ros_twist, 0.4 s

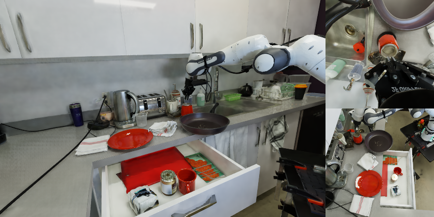R 779 -346 160, 27 -12 -95, 41 91 0, 12. Camera 359 699 381, 51 -82 -25, -86 -51 -7

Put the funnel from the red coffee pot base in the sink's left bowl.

twist: {linear: {x: -0.004, y: 0.001, z: -0.092}, angular: {x: 0.00, y: 0.00, z: 0.00}}
gripper: {position: 0.012}
